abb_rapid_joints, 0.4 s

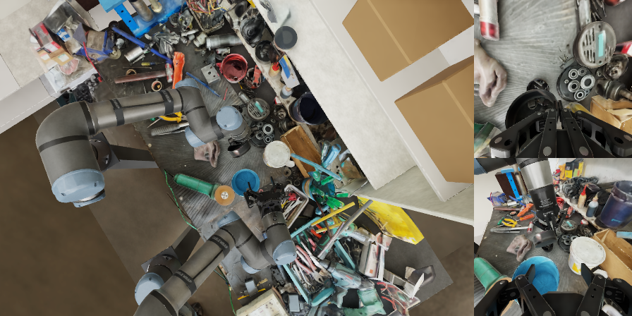R joints -82 -106 -115 -23 134 -52, 571 -174 185, 21 72 -66, 94 -33 -6, 87. L joints -101 -118 -94 -50 78 -95, 620 -8 98, 11 -23 -97, 98 -11 14, 6. Camera 537 -90 1261, 0 3 -100, 85 -53 -1
T_ROB_R: MoveAbsJ [-82.4,-106.2,-115.5,-23.5,133.6,-51.9], vmax, fine, tool0;
T_ROB_R: g_MoveTo 87.2;
T_ROB_L: MoveAbsJ [-101.1,-117.5,-94.2,-49.8,78.0,-95.0], vmax, fine, tool0;
T_ROB_L: g_MoveTo 6.4;

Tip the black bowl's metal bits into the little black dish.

T_ROB_R: g_MoveTo 87.6;
T_ROB_L: MoveAbsJ [-99.1,-118.0,-95.0,-49.0,71.8,-93.0], vmax, fine, tool0;
T_ROB_L: g_MoveTo 0.0;
